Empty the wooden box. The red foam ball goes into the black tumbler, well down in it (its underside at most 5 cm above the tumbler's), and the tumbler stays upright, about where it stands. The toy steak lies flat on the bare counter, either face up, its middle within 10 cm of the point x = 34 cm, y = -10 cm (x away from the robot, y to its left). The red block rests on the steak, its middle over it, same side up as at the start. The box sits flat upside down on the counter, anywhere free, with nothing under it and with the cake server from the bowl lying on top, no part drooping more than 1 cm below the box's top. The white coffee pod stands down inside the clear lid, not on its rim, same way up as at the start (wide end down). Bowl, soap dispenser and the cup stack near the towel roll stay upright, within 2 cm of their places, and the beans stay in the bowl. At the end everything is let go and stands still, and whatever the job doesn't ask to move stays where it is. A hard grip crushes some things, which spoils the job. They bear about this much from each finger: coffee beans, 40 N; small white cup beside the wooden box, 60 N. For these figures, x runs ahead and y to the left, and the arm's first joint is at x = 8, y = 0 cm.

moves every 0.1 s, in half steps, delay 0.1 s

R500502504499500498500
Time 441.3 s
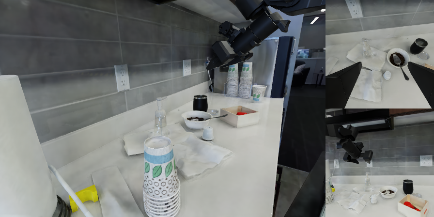C517 R545512395445561557571499570087

R505508520498502492500
R512516539497502484500
R518524558493500477500
R528534573488500470500
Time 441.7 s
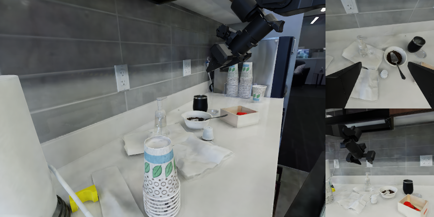C517 R547514400450566556572495569087

R538544586485500467500
R553556592481500465500
R563564596477498466500
R578572594472496469500
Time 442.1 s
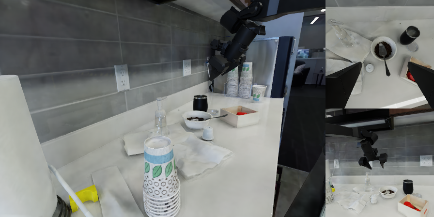C517 R556524417467582547570488571087

R588578587467494473500
R597582578467494478500
R600584568468494484500
R601584554468494489500
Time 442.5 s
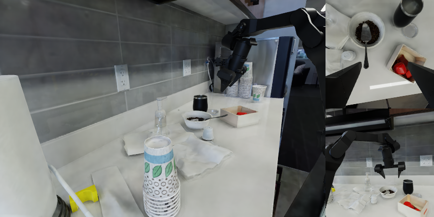C517 R574540434481595526565493575087

R596576539471496494500
R587568525474496497500
R570556518479496499500
R553542510485496501500
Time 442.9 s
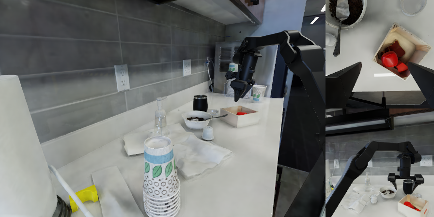C517 R592554441484599506563506577087

R531524505492498502500
R512508503
hold
hold
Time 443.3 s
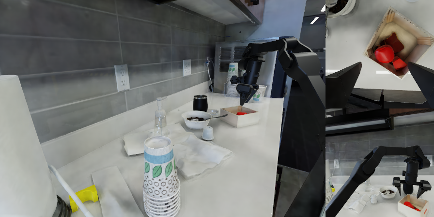C517 R598559442483599500562510578087

hold
hold
R498504501500508496500
R496508502499518494500
R495510503499528489495
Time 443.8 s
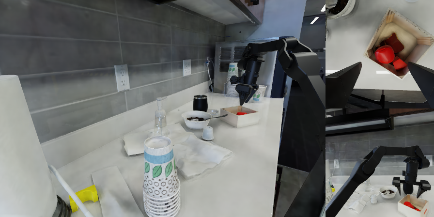C517 R598559442483599500563510577087

R496512502500534487495
R495514503499538485490
R495514503498538486490
R495512504499538485490
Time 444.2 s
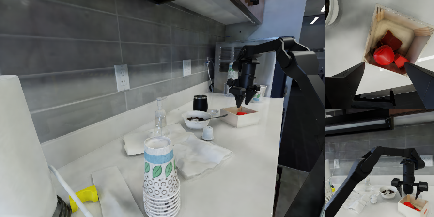C517 R596562442495600503581503559071

R495512503499538485500
R496518502499528489493
R499522503499516494500
R504522503500508496500
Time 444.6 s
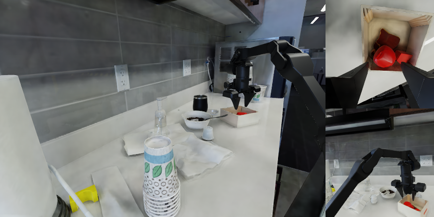C517 R595565443505600502592495540058

R501520502501508497500
R501518502501508497500
R500516500499506498500
R500514500499506498500
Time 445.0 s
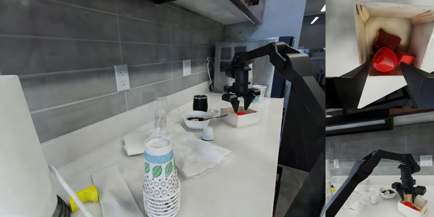C517 R595568443507600502593493535058

R500510500
R501508502
R501510502
R502510499
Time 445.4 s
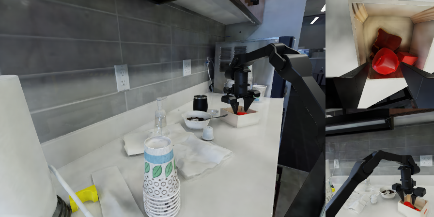C517 R595570443507600502594493533058

R502510499
R502510499
R503510501
R501510502
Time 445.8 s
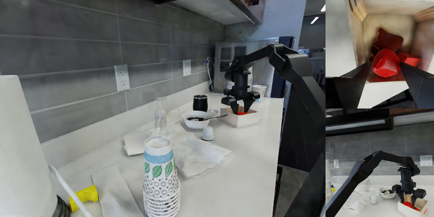C517 R595573443507600502594493533058

R503508501
R502510499
R500510500
R500510500
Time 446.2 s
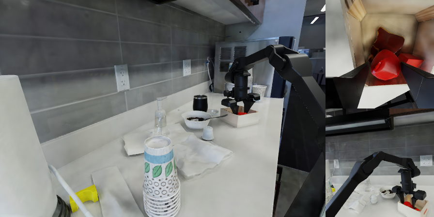C517 R595574443507600502594493533058

R503508501
R503508501
hold
hold
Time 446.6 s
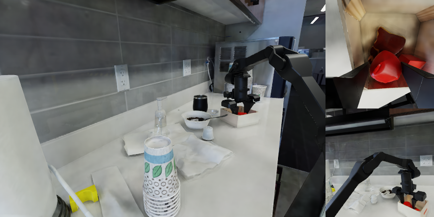C517 R595576443507600502594493533058

hold
hold
R500500500499500498495
R502500499499500498495
R500500500500500500492
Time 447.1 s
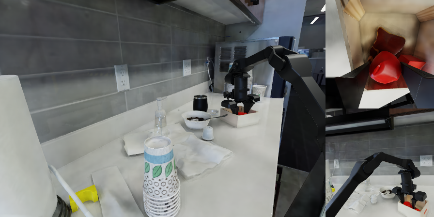C517 R595576443508600502594492533053

R500502500500500500492
R500500500500500500492
R500498500500500500492
R500498500500500500495
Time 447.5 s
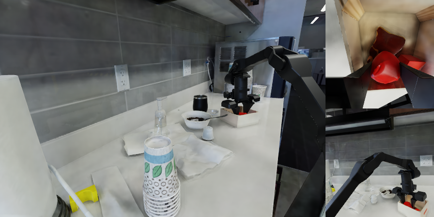C517 R596576443508600502594492533045

R500500500500500500492
R500500500500500500495
R499500498500500500495
R500488500500500500506
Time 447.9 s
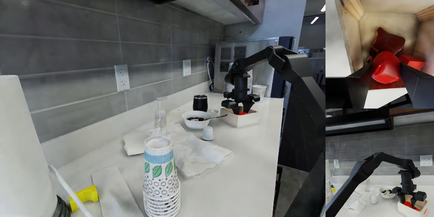C517 R596576443508600502594492533043

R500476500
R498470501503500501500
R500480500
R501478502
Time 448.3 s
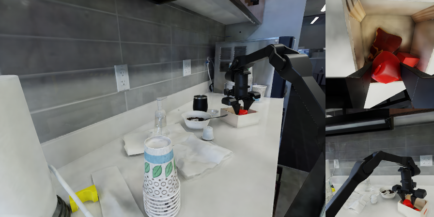C517 R596572443508600502594492533043

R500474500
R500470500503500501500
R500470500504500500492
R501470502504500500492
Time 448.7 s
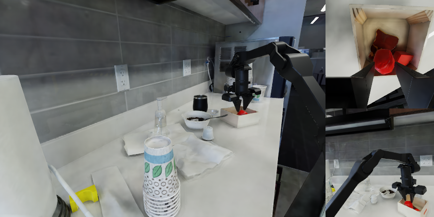C517 R595567443508600503594492533035

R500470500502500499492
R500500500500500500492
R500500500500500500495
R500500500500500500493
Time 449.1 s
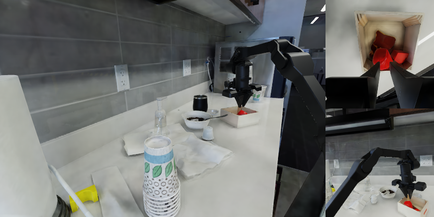C517 R595564444507600505594491533018

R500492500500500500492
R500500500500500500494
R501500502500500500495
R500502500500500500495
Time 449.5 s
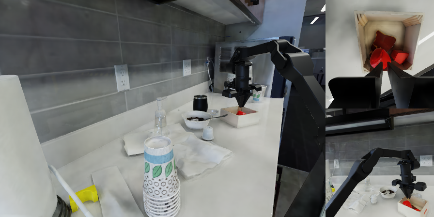C517 R595563443508600504594491533008

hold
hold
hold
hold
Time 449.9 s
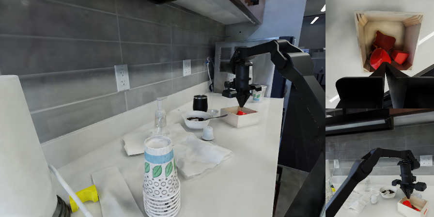C517 R595563443507600505594491533000

R499502498498500501525
R500506496496498502525
R498506496496498502537
R500508496495498503518
R498506496495498504526
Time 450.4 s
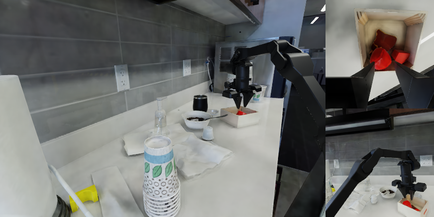C517 R595564443507600503594493534043

R498508496494498505513
R499512498494498505505
R501516497495498503500
R501516497495498503500
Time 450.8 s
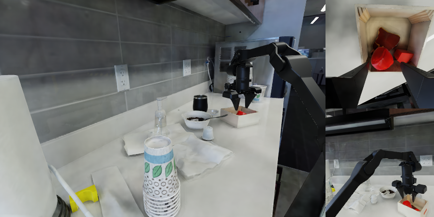C517 R595566442504600499594497535059

R499516498
R499514498497498504500
R499512498497498504500
R499508498
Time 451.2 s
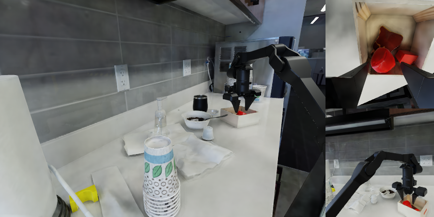C517 R595568442502600497593499536059

R500508500
R500510500
R500510500498500501500
R500510500
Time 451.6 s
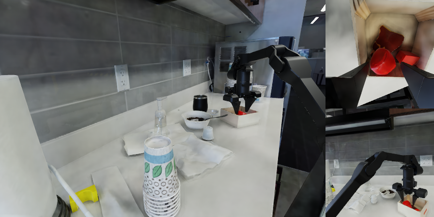C517 R595570442501600496593500536059

R499510498
R499510498
R499512498
R500508500
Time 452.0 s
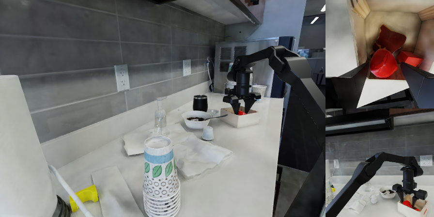C517 R595572442501600495593501536059

R500510500
R500508500
R500504500
hold
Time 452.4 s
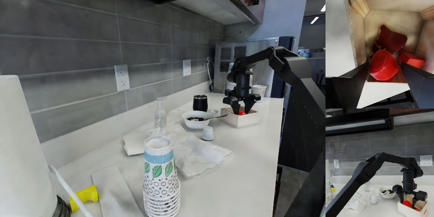C517 R595574442501600496593501536059

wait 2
R500504500498500501495
R502510499498500501495
R501512497
R499514498
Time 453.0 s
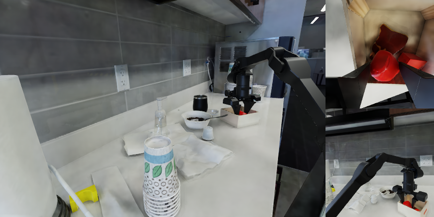C517 R596575442501600495593501536054

R499510498
R501508497
R499504498500500500495
R499502498500500500495
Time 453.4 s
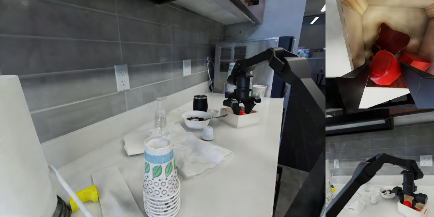C517 R596576441501600495593501536055

R500500500500500500490
R500500500500500500490
R500500500500500500490
R499502498500500500490
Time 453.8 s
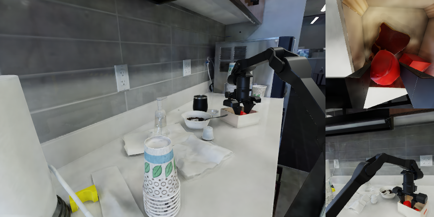C517 R596576441501600495593501536044

R500502500500500500490
R500500500500500500490
R500498500500500500495
R500500500500500500495
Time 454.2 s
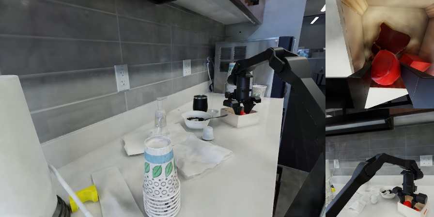C517 R596577441501600495593501536041

R499488503500500500495
R498476505502500499505
R498470505
R499470503
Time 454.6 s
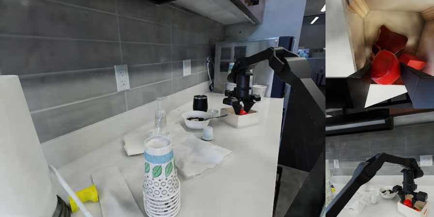C517 R595574442500600496593501537042

R499470503503500501500
R500470500
R500470500504500500500
R500474500
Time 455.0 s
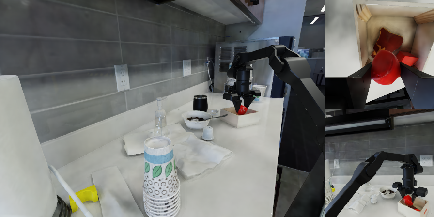C517 R595568443500600497593501537042

R501476497503500501500
R499472498
R500476500503500501500
R500486500
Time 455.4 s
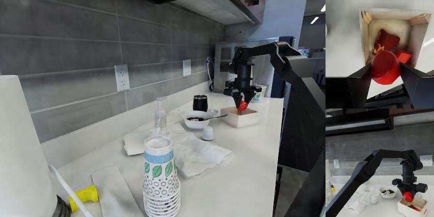C517 R595563443500600499593500537042

hold
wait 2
R497500504503500501500
R489500514509500500500
R479500530516500501500
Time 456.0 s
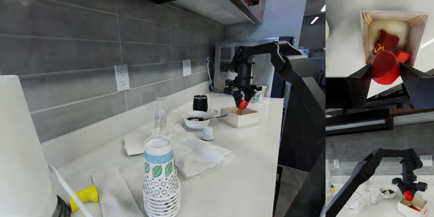C517 R595562443500600501593500537042

R465500543526500503500
R456496552532502507500
R447488561537502509500
R439482562541502512500
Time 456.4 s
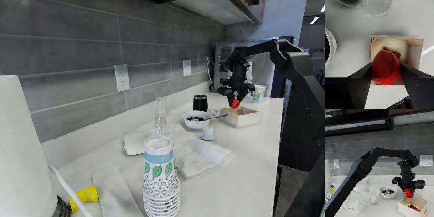C517 R587562452497598520593496536042

R432474561542500513500
R430468557543500515500
R428462549542500518500
R429456542540500519500
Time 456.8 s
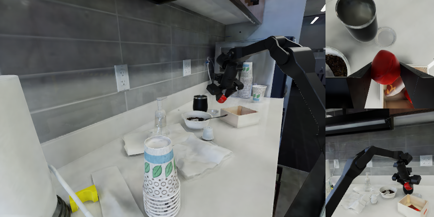C517 R576558463489589544594494534042

R436454533537500518500
R443456525533498518500
R452462516525498515500
R465470510519498511500
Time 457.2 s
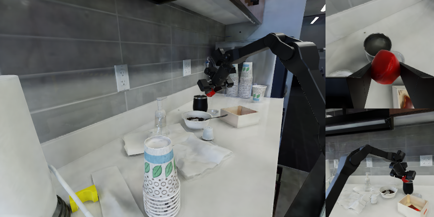C517 R561549470478571566594498534042

R478482506512500507500
R492494502
hold
hold
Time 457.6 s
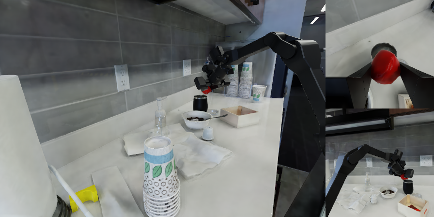C517 R557546471474565571594500534042

hold
hold
R497500512
R493502523
R491504528
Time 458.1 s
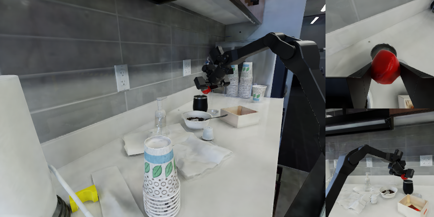C517 R557546473474565572594500534042

R491506524
R492508526
R490510525
R490512525
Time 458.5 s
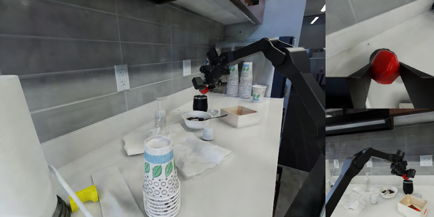C517 R556547478474565572594500534042

R490512527
R490512527
R491510524
R494506516
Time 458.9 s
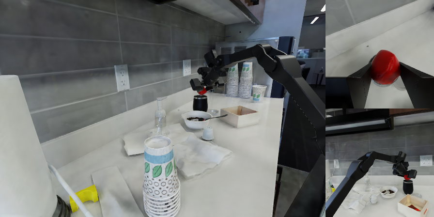C517 R554550483475565571594500534042

R496510511
R497516508
R497520508
R497518508
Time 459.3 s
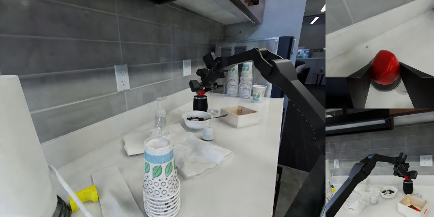C517 R553552485475565571594500534042

R497516508
R498508505
R499506503
R498506501
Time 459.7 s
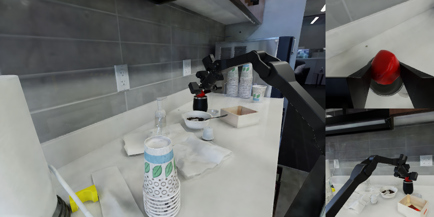C517 R552555487475565571594500534042

R500504500500500500519
R500504500498500501519
R500502500500500500511
hold
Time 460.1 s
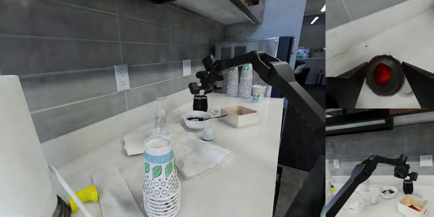C517 R552555487475565571594500534061

R499492494
R503480488
R502484490
R503484492500500500511
